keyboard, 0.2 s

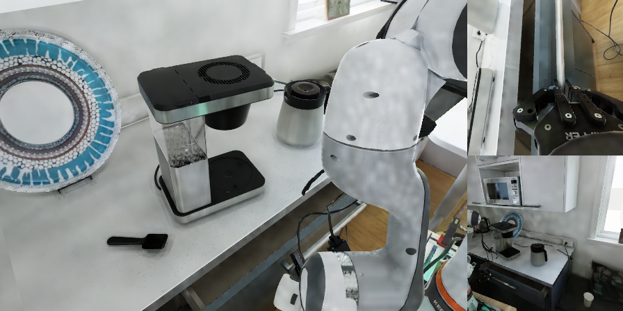R 166 701 409, 0 58 81, 43 74 -52, 16. Camera 810, 0 64 76, 100 0 0

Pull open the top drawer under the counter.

> d11 s13 k2 l2 x16
